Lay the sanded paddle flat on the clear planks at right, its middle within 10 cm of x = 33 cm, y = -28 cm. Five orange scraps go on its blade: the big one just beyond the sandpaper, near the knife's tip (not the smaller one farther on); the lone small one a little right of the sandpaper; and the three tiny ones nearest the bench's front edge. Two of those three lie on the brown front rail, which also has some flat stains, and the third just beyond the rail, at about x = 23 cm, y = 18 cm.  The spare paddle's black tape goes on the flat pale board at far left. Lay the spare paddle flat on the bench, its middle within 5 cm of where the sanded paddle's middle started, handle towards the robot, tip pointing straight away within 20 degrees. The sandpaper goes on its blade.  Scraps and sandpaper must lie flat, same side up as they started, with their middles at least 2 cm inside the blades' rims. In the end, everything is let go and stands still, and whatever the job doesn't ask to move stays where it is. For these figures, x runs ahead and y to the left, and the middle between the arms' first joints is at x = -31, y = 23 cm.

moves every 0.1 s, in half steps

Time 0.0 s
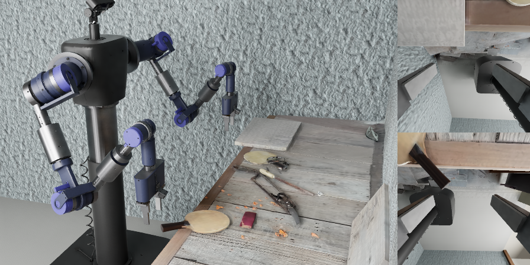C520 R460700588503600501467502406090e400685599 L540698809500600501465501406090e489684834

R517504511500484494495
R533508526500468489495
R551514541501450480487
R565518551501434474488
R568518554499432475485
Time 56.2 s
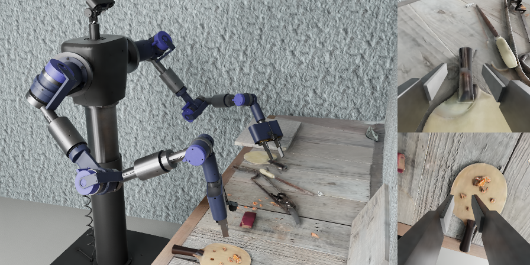C520 R520703567522597499498499400027e426663581 L591711737534571438412500452055e501675843

L505538483
L501536491
L501530496
L500516500500500500460
L498504501500500500460
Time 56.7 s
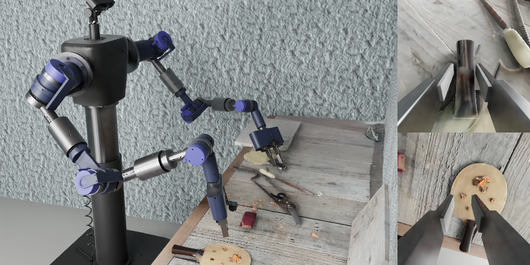C520 R520703567522597499498499400027e426663581 L592718736534571439413500452034e500677840

L500500500500500500465
L500500500500500500467
L500500500500500500467
L500502500500500500467
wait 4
L500490500
L500480500
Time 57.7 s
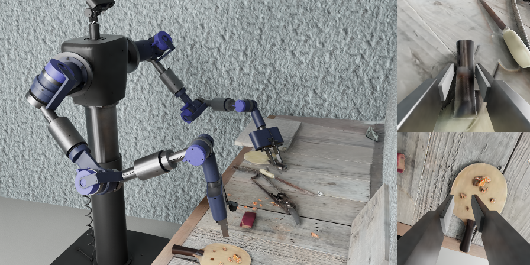C520 R520703567522597499498499400027e426663581 L592717735534571438412500452033e500676840

L500468500
L500458500
L502462499
L502470499
L500484500
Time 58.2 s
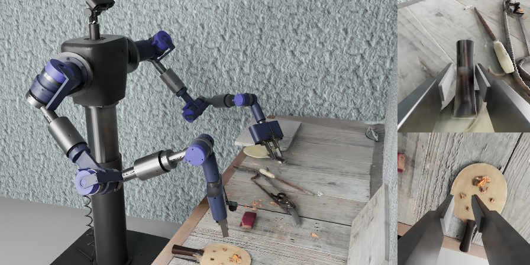C520 R520703567522597499498499400027e426663581 L591709734533571438412500452033e502675840

L501496502
hold
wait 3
R502498516500494500500 L490500491500504500490
R503496531500488500500 L482498479500508500490
R504492563500478500504 L466498464500514500490
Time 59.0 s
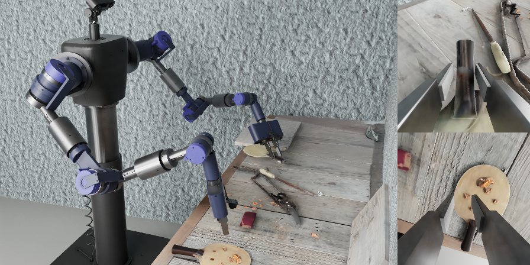C520 R521702571523597500504499400028e426663583 L589709733531571437410500455033e503675839

R507490589501470502500 L454498451500520500490
R509488614499460503506 L438496435498526501490
R510486626498454501505 L430494425498528501490
R510484634500454500506 L424496419500530500490
R510484633499454503500 L423496415500532500490
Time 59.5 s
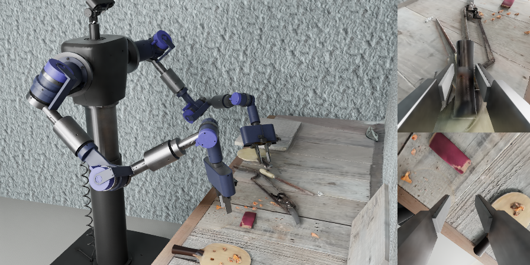C520 R523698602519598508542499409039e433664592 L572708714515571431402500480033e504674831

R510484634499452503505 L423494415500532500490
R510484634499454503500 L421494416500532500490
R510484634499454503506 L421494416499532503490
R510482633500452500505 L421494416499532503490
R510482633500454500506e539482579 L423492415500532500490
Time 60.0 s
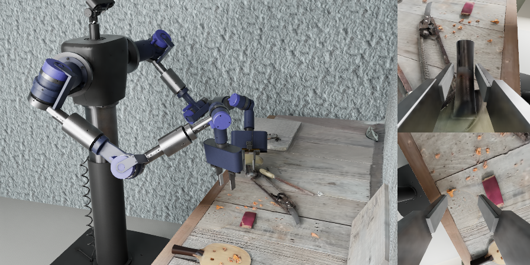C520 R526694637513598514577499436050e443660607 L551707692493571430400500510033e506670816

R510484633499454503500e540478588 L423492415500532500490
R508488621499456503500 L428492424500530500490
R508490604498460501500 L434494430500526500490
R505506566500478500500 L448496444500520500490
R503518533 L459494457498516501490
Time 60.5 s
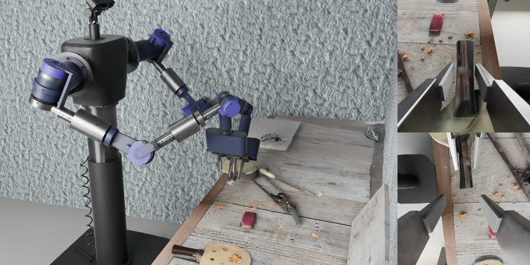C520 R528693662507598517593499462052e450655623 L535706675477571434406500533033e506664800

R502514510 L476496475498510501490
R499504503e496506518 L486498486501506502490
Re497504516 L496500495
hold
hold
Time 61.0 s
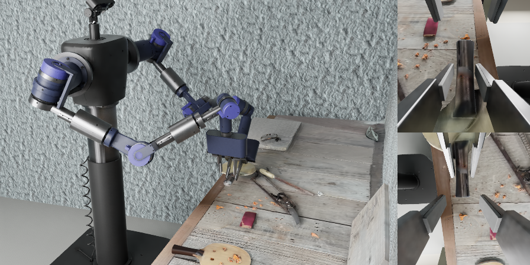C520 R528694662507598516592499462052e449656625 L533706672474571435407499537033e507662797

hold
hold
hold
R502516506
R502534512500502500500
R500542513
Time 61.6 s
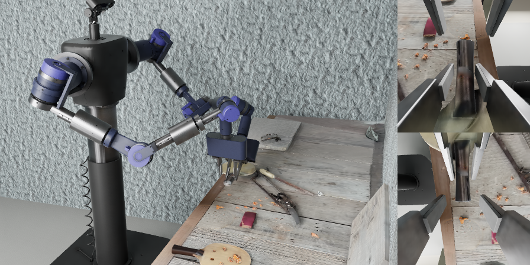C520 R528698664508598517592499462052e448657626 L533706672474571435407499537033e506662796

R500542511
R501536508
R502530506e490512519
R501516504500500500460e493506517
R499506504500502500460
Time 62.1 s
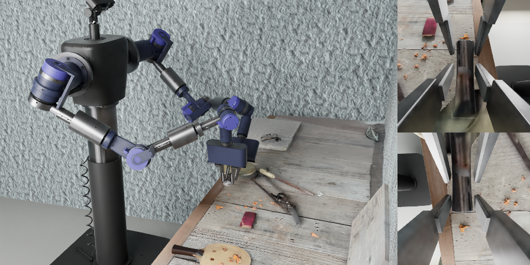C520 R529706665508598516592499461035e446660628 L532706673473571435407499538033e506662796

R500500500500500500465
R500500500500500500466
R500500500500500500466
R500500500500500500466
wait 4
L500500500500500500521
L500500500500500500521
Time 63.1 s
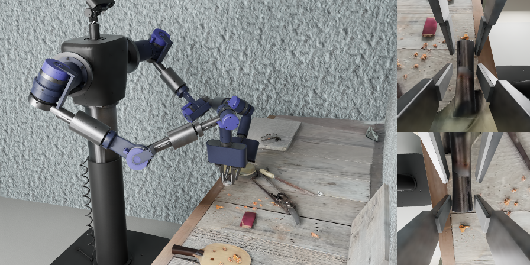C520 R529706665508598516592499461035e446660629 L532706673473571435407499537046e506662796

L500500500499500498516
hold
hold
hold
L498498501
L498496501
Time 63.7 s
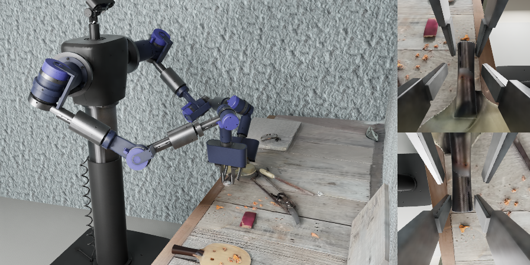C520 R529706665508598516592499461035e446660629 L532705672474571435407500537054e507662797

L501482504
L503470509
R494500494500504500490 L508452523
R484502486500510500490 L515436535
R469502473500520500490 L527436556
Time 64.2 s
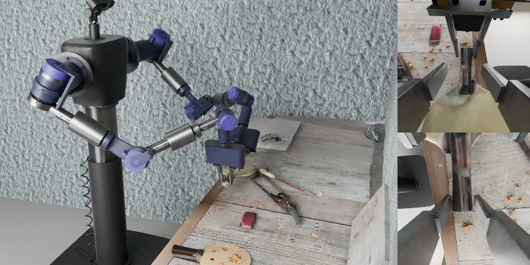C520 R526706664508598516590500456035e443663628 L534694678473571435407500538054e509661800

R458502460500528500490e461542491 L534444575
R443506442500538500490e446552486 L531458574
R429506432501546502490 L526468561
R415508418501554502490 L517480541
R408506410500558500490 L510488526
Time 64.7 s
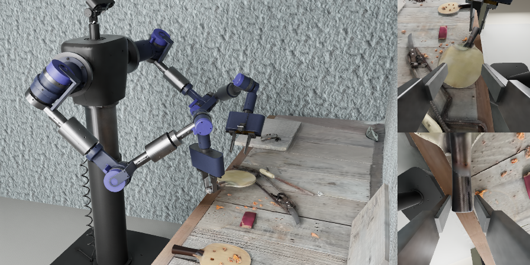C520 R508706647514598512563500423035e427676622 L541684693474571434407500537054e514661810

R403508408498560501490 L505494513
R403508408500562500490 L501498504
R403508408500562500490
R402508406500562500490
R406506411500558500490
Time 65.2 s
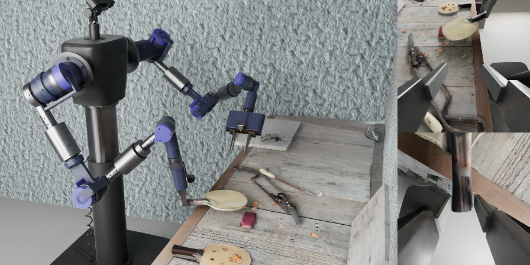C520 R483707622518598502510500401035e405688617 L541684694474571434407500537054e514661811

R408506416499556503490
R424516432499550503490
R442526445500542500490
R465538468500522500490
R484548486e450508492
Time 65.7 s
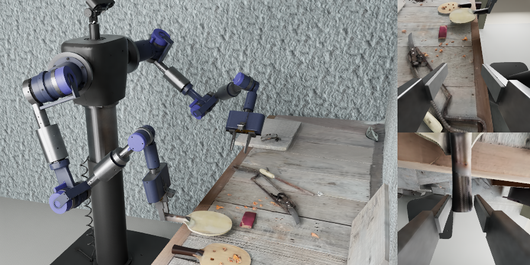C520 R468713608518598495476500403035e390692616 L541684694474571434407500537054e514661811

R495536498e466504489
R497522497
R499512498
R500508500
R500504500500500500518
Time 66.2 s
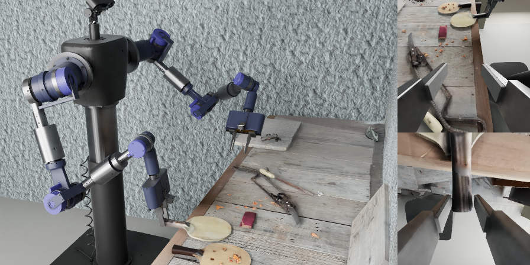C520 R468718608518598495476500403037e385693615 L541684694474571434407500537054e514661811

R500502500500500500518
R500502500500500500512
hold
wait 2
R500478500
R500458500
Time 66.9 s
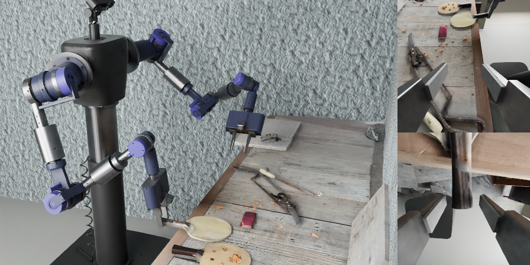C520 R467716608516599495476500403052e388692614 L541684694474571434407500537054e514661811

R529440502499486498500
R553430504501474497500
R593450505501450497504
R622476509501430497500
R635486509501426497505
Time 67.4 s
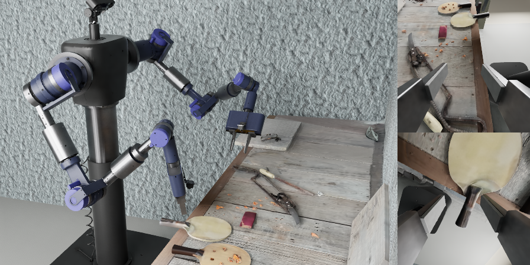C520 R488705610518598504520501402057e409683606 L541684694474571434407500537054e514661811

R639488509501426497500
R639488509501426497500
R638488510501426497500
R639488509501426497506
R640488511501426497506
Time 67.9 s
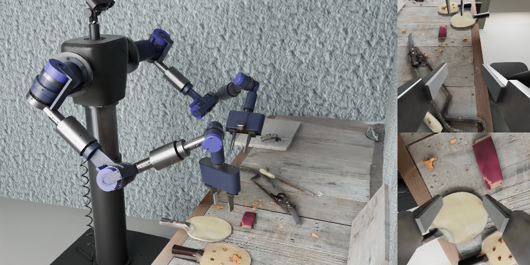C520 R525704612511598517580501440064e436664601 L541684694474571434407500537054e514661811

R623494511501432497500
R606500511501440497500
R562514507499470498500
R525522504
R505518502
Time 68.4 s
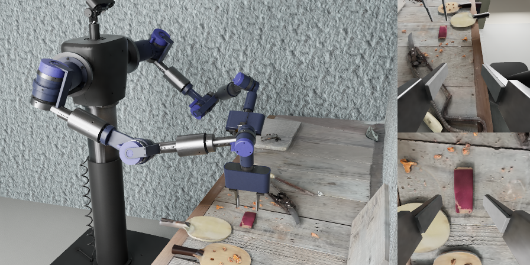C520 R543707614507598520595499469065e452645604 L541684694474571434407500537054e514661811

R502506499
hold
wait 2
R503520509
R505538515500498500500
R505544515
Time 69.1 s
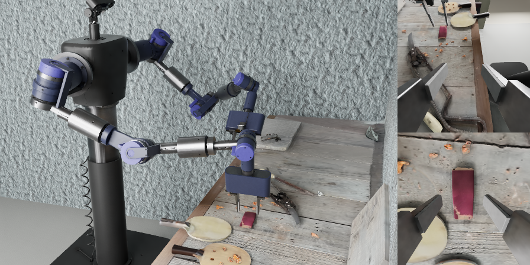C520 R544712616507598520595499470065e453646606 L541684694474571434407500537054e514661811

R503546509
R501534504
R501520502
R501512502
R500508500
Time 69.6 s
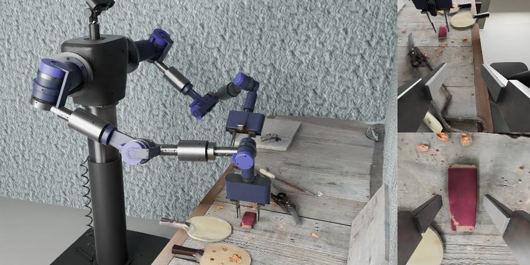C520 R545719617507598520595499470065e452647607 L541684694474571434407500537054e514661811

R500504500500500500495
R500504500500500500495
R500502500500500500490
R500500500500500500490e502500510
R500500500500500500490e502500510
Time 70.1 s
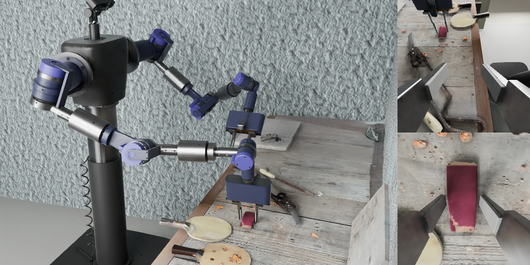C520 R545719616507598519595499470051e453647608 L541684694474571434407500537054e514661811

R499500503500500500490
R500500500500500500490
R500500500500500500490
R499500498500500500490
R500500500500500500495
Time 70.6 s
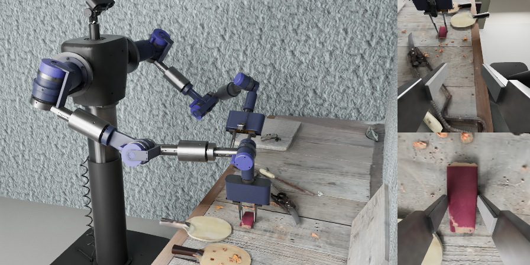C520 R545719617507598520595499470046e452647609 L541684694474571434407500537054e514661811

R500500500500500500495
R500500500500500500495
R500500500500500500505
hold
R500490500
R497480499
R487472494
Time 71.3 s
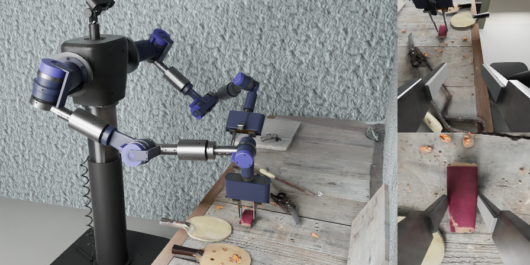C520 R544717617507598520596499471046e452647608 L541684694474571434407500537054e514661811

R480468492
R477478489
R480484490
R487494494
hold
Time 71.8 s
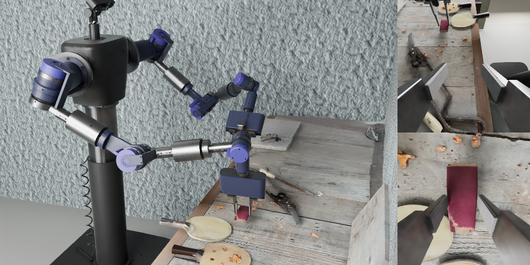C520 R539712615507598520596499471046e449652606 L541684694474571434407500537054e514661811

hold
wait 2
R484500491
R467498484
R436500470
R415498459
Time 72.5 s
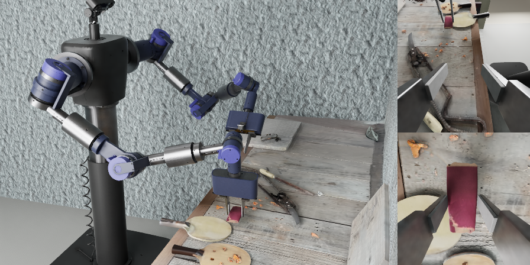C520 R530711611507598520596499471046e442658602 L541684694474571434407500537054e514661811

R399500449
R394500447
R422518460
R453532475
R480528490
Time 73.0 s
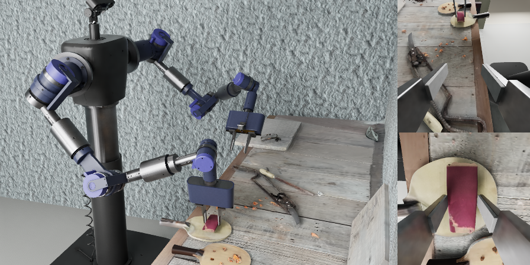C520 R511715601506598520595500470046e426669593 L541684694474571434407500537054e514661811

R495522498
R500512500
R500506500
R500504500500498500515
R500502500500498500515
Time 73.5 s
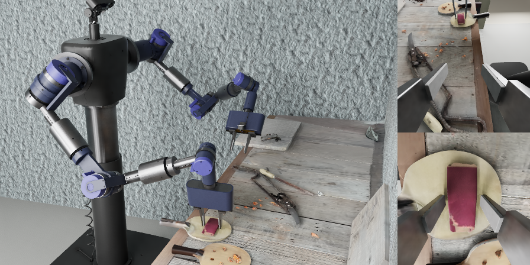C520 R510717601507598519596499471058e425670593 L541684694474571434407500537054e514661811

R500502500500500500505
hold
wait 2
R500480500
R498460501
R478442493500512500500
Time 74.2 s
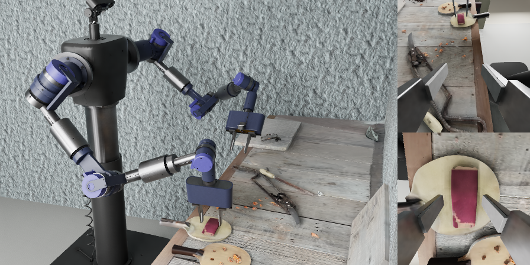C520 R509712601507598519595500469061e424670593 L541684694474571434407500537054e514661811

R459432487500524500500
R426448478499548503500
R400470470498568505500
R385482465498572505500
R383482466497572503500
